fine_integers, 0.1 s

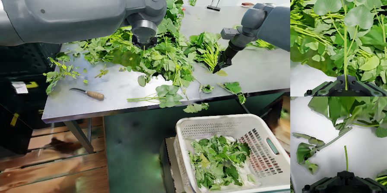R 654 -405 68, 12 6 -99, 99 -13 11, 1. L 650 -16 204, 63 -8 -78, -12 -99 1, 5. Camera 105 41 556, 62 -10 -78, -7 -100 7
65418,-40497,6782,23305,20481,1950,125,64967,-1582,20370,29125,-1749,10351,471

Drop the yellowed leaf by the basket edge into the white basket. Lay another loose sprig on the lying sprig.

62475,-41754,7095,23711,20253,2346,128,61981,-938,20371,28189,-4129,10219,200
